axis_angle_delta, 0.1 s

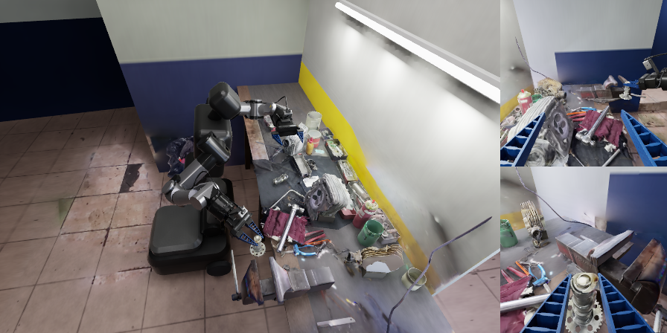R 136 -678 177, 69 -65 -32, -69 -73 0, 35. L 370 -259 312, 3 -100 0, -100 -3 -1, 100. Camera 36 -1163 1060, 10 71 -70, 99 -14 0

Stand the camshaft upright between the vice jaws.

right position: 0.3 -1.6 0.1; rotation: -0.72 0.06 0.69 0.8; gripper: 0.0
left position: 0.0 0.0 0.0; gripper: 10.1
